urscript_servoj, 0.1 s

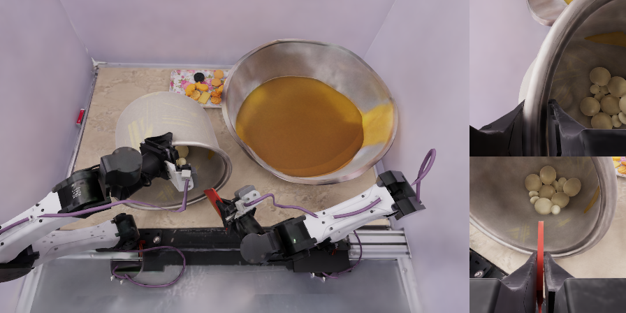R joints 109 67 42 2 72 31, 58 15 238, 81 57 -14, 55 -82 -17, 5. L joints -63 39 56 -38 -23 61, 190 141 330, 73 -59 -33, -46 -8 -88, 20. Camera -172 10 965, 45 -4 -89, -1 -100 4
servoj([1.8999, 1.1644, 0.7356, 0.0300, 1.2485, 0.5409]) # right
rq_move(240) # right
servoj([-1.1080, 0.6796, 0.9795, -0.6594, -0.4100, 1.0648]) # left
rq_move(199) # left

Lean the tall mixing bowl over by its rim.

servoj([1.8986, 1.1640, 0.7427, 0.0324, 1.2480, 0.5401]) # right
rq_move(255) # right
servoj([-1.1170, 0.6816, 0.9881, -0.6807, -0.3780, 0.9736]) # left
rq_move(255) # left
